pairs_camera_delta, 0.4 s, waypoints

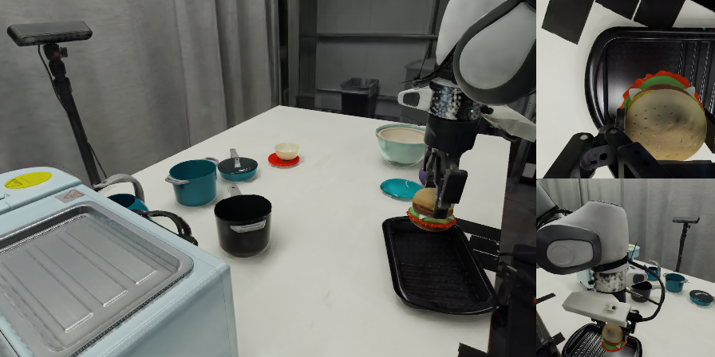R 298 47 633, 3 89 45, -14 45 -88, 65. Camera 445, -3 -89 -45

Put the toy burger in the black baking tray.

position x=+0 y=+19 z=+11 rotation rx=-0.1 ry=+0.1 rz=+0.0 grip=-39
